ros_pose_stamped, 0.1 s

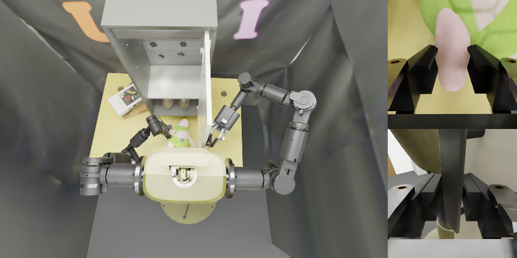R 172 -115 520, -80 54 -27, 56 83 0, 20. L 329 147 143, 6 -16 -99, -91 -41 2, 30. Camera -47 -27 1421, 31 -1 -95, 2 -100 1
right_pose: {position: {x: 0.1723, y: -0.1148, z: 0.5205}, orientation: {x: -0.230, y: -0.762, z: -0.176, w: 0.579}}
right_gripper: {position: 0.0205}
left_pose: {position: {x: 0.3289, y: 0.1472, z: 0.1429}, orientation: {x: 0.838, y: -0.539, z: 0.068, w: 0.054}}
left_gripper: {position: 0.0298}

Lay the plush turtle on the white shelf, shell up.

right_pose: {position: {x: 0.1723, y: -0.1150, z: 0.5205}, orientation: {x: -0.231, y: -0.762, z: -0.176, w: 0.579}}
right_gripper: {position: 0.0162}
left_pose: {position: {x: 0.3274, y: 0.1467, z: 0.1597}, orientation: {x: 0.839, y: -0.537, z: 0.054, w: 0.073}}
left_gripper: {position: 0.0000}
